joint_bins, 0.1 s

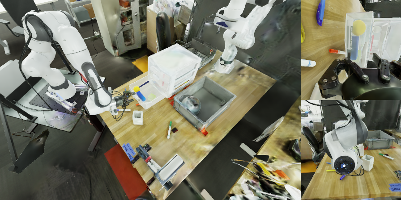R joints 14 33 -26 -134 115 106 -70, 573 67 123, 57 75 -35, 21 28 94, 63. Camera 861 -492 924, -16 57 -81, 97 26 0

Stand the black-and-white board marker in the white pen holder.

128 128 128 128 128 128 128 193
